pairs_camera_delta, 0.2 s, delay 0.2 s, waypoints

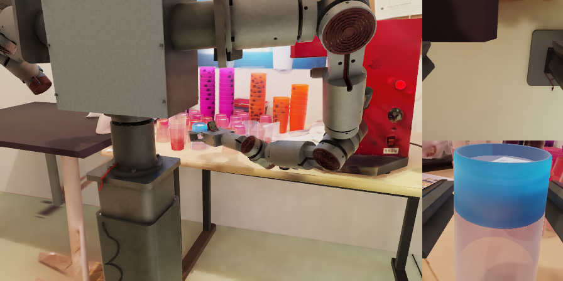R -48 -34 1258, -47 -15 87, 88 -21 44, 61. L -501 -114 1264, -1 96 28, 94 11 -32, 82. Camera 456, -1 -95 -30

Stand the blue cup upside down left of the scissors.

R: position x=-4 y=+15 z=-4 rotation rx=-2.8 ry=-1.8 rz=+1.1 grip=-7 | L: position x=+0 y=+0 z=+0
